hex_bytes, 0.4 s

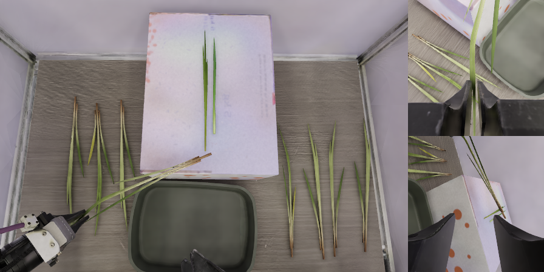R -18 523 -127, -75 10 65, 28 -85 45, 52. L -239 571 -46, 61 56 56, 62 10 -78, 6. Camera 851, 2 98 21, 100 -2 0

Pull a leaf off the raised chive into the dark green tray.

80080080080080080066AAC4B1FABF441731B33FA1
